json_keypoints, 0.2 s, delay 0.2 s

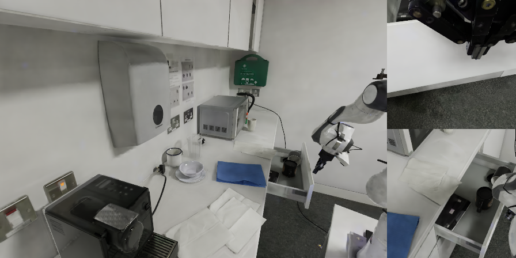R 293 -479 -89, 26 2 -97, 8 -100 0, 1. Camera 226 789 591, 60 -71 -36, -76 -64 -1
{"arm": {"points": [262.4, -481.4, 26.8, 292.2, -468.1, -89.1, 293.9, -489.0, -89.2]}}

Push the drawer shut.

{"arm": {"points": [262.1, -479.1, 26.6, 291.4, -465.5, -89.4, 293.2, -486.6, -89.5]}}
